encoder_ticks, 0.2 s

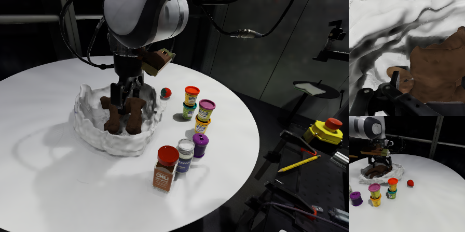R joints 26 41 -10 -99 9 141 -13, 635 195 60, 0 -1 -100, -40 92 -1, 84. Camera 278 477 366, 45 -68 -58, -77 -63 14
2349,2518,1929,918,2155,3654,1903,84

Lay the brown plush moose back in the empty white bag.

2356,2471,1923,878,2150,3644,1904,84
